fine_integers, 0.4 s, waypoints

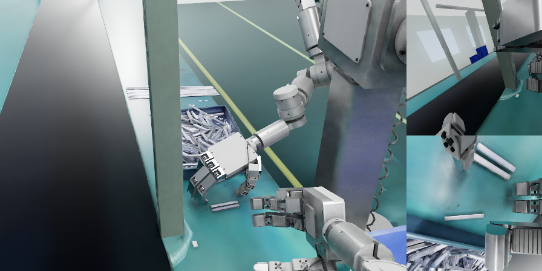R 387 68 33, 4 -16 -99, -100 4 -5, 82, tips -59 -47 147, -84 -141 146, -59 -160 143, -5 -90 64. L 368 430 209, 94 1 -33, 1 -100 1, 128, tips -61 47 147, -94 190 126, -73 218 119, -11 105 32. Camera 510 944 710, -7 -87 -49, -100 8 0
38715,6830,3300,21148,-22027,2175,8229,-5892,-4658,14720,-8356,-14073,14584,-5935,-15981,14334,-543,-8991,6446,36780,43030,20852,-25612,-144,-18190,12806,-6145,4749,14654,-9384,19047,12641,-7334,21829,11938,-1111,10474,3225

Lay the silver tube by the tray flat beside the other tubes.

42524,2784,8235,21427,-21360,5311,9697,-5912,-4267,14854,-8762,-14719,14689,-6314,-16622,14405,-551,-8974,6384,36777,43012,20833,-25618,-144,-18185,12900,-6151,4708,14663,-9385,19048,12641,-7359,21867,11917,-1111,10474,3225
